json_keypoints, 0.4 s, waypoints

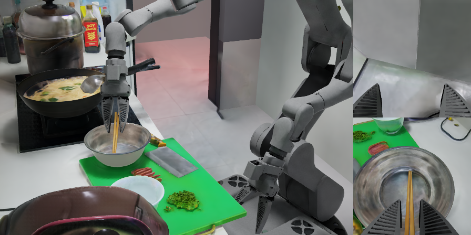R 694 -150 90, 32 49 -81, 84 -55 0, 36. L 430 232 -168, 49 0 -87, -2 -100 -2, 119. Base. Camera 1273 1050 785, -51 -74 -44, -82 57 0
{"right": {"points": [654.9, -208.7, 187.0, 670.5, -134.5, 90.0, 717.1, -165.0, 90.1]}, "left": {"points": [371.2, 231.1, -63.8, 429.0, 162.3, -169.2, 431.7, 300.8, -167.1]}, "base": [0.0, 0.0, 0.000]}

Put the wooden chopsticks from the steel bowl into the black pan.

{"right": {"points": [662.1, -195.8, 169.4, 677.4, -121.2, 72.6, 724.4, -151.8, 72.6]}, "left": {"points": [371.2, 231.1, -63.9, 429.0, 162.3, -169.4, 431.7, 300.8, -167.2]}, "base": [-0.1, 0.0, 0.000]}
